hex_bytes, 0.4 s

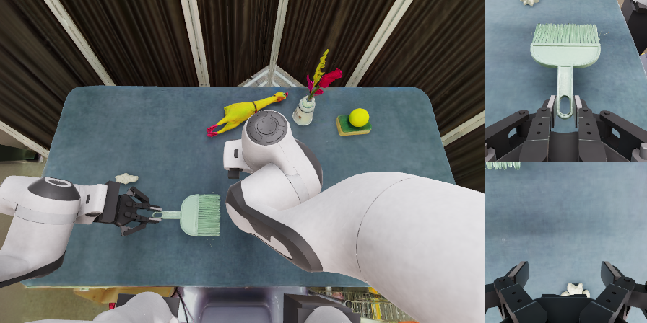R 58 706 247, 4 99 10, 3 -10 99, 85. L -241 742 138, 72 69 0, 3 -3 -100, 20. Camera 835, 1 93 38, 100 -1 0

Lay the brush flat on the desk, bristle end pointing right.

5FF8518B183580C8160006269148817FF7F17FCFFF
